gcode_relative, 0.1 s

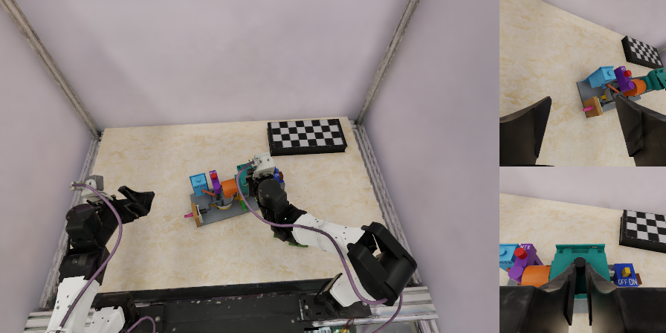R 372 -82 210, 96 23 -14, 23 -97 -1, 15. L 291 258 235, 94 -23 -26, -8 -87 48, 90. Camera -131 -43 983, 56 -3 -83, -6 -100 0

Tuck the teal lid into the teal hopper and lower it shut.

T1 G91 G1 X1.0 Y-0.4 Z0.1 A0.0 B0.0 C0.0 S0.0
